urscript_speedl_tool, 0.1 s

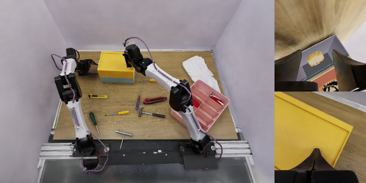R -61 797 691, -38 49 79, 90 0 44, 0. L -306 921 714, 38 82 43, 5 -48 88, 61. Camera 961, 0 87 50, 100 0 0

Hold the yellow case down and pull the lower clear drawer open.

speedl(in_tool([0.000, 0.000, 0.000, 0.00, 0.00, 0.00]), a=5) # right
rq_move(255) # right
speedl(in_tool([-0.059, -0.040, 0.042, 0.05, -0.04, -0.04]), a=5) # left
rq_move(76) # left
